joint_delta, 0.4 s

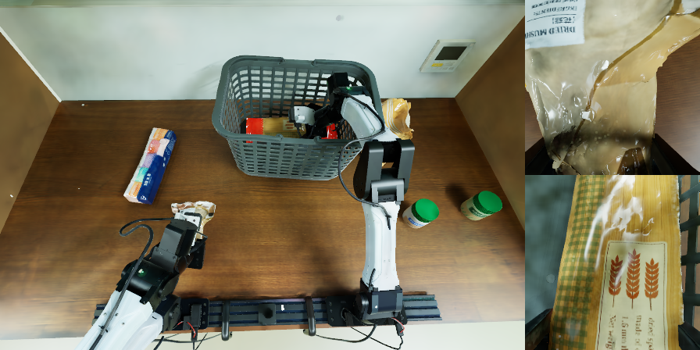R joints 4 144 128 -57 -34 -89, 549 -123 81, 22 58 -79, 95 7 31, 73. L joints -24 36 17 -41 -9 -13, 175 208 64, 52 -6 -85, -10 -99 0, 54. Camera -18 27 802, 48 -2 -88, -2 -100 2

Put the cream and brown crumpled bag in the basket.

R501500500500504499517 L500500500500500500489
